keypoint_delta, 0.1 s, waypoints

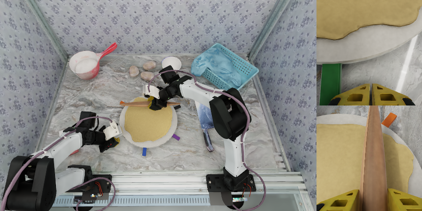R -46 778 466, -69 72 0, -3 -2 100, 27. L -199 838 298, 58 79 19, 38 -7 -92, 0. Camera 857, -1 86 50, 100 1 0

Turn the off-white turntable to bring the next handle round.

R493472456500500512501500491 L487498528499498514499495515
